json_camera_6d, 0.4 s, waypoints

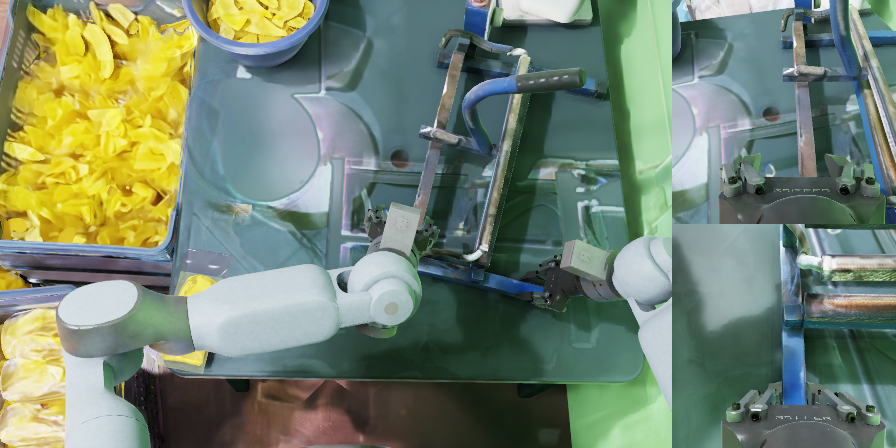R 324 113 1313, -40 17 90, 28 -91 30, 26. L 114 -17 1238, 17 -34 92, 96 26 -9, 71. Camera 1306, 0 -32 -95
{"right": {"position": [0.324, 0.113, 1.313], "rotation": [-0.872, -0.374, -0.316, 0.284, -0.912, 0.296], "gripper": 0.026}, "left": {"position": [0.114, -0.017, 1.238], "rotation": [0.207, -0.904, -0.374, 0.963, 0.256, -0.086], "gripper": 0.071}}

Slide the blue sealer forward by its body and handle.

{"right": {"position": [0.327, 0.113, 1.313], "rotation": [-0.874, -0.379, -0.304, 0.292, -0.910, 0.295], "gripper": 0.000}, "left": {"position": [0.135, -0.016, 1.242], "rotation": [0.189, -0.909, -0.373, 0.969, 0.234, -0.079], "gripper": 0.071}}
